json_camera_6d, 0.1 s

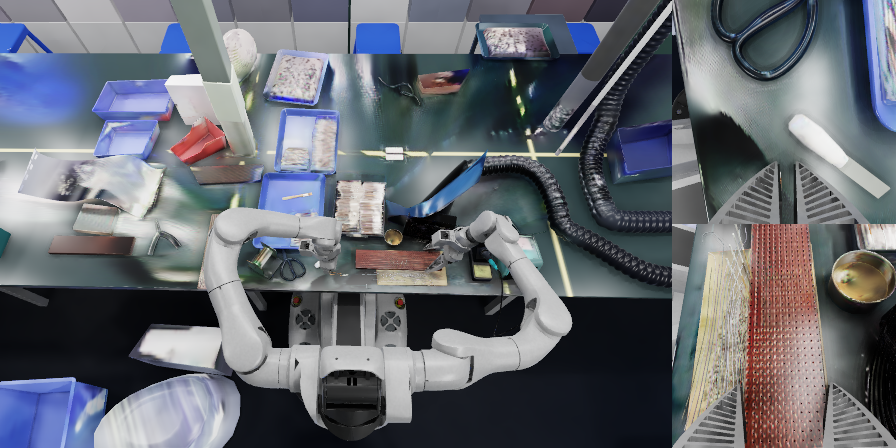R 348 135 1463, -41 41 82, 4 -89 46, 76. L -29 171 1464, 0 45 89, 15 -88 44, 12. Camera 1393, -2 -46 -89
{"right": {"position": [0.348, 0.135, 1.463], "rotation": [-0.911, -0.222, -0.347, 0.040, -0.887, 0.461], "gripper": 0.076}, "left": {"position": [-0.029, 0.171, 1.464], "rotation": [-0.988, -0.137, 0.070, 0.154, -0.882, 0.445], "gripper": 0.012}}

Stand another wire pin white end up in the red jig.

{"right": {"position": [0.348, 0.135, 1.463], "rotation": [-0.912, -0.222, -0.346, 0.041, -0.887, 0.461], "gripper": 0.072}, "left": {"position": [-0.033, 0.172, 1.465], "rotation": [-0.988, -0.136, 0.066, 0.151, -0.882, 0.447], "gripper": 0.012}}
